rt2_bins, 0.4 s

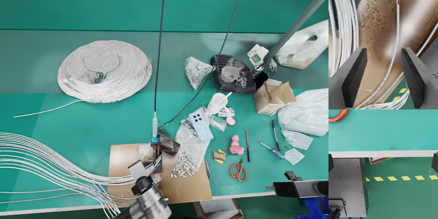R 394 -410 118, 1 1 -100, 0 -100 -1, 82. L 430 117 94, -1 0 -100, -87 -50 1, 27. Camera 430 90 773, 44 -8 -89, -6 -100 6

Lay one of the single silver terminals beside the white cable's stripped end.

0 128 128 128 128 128 128 0 143 73 103 128 128 60 174
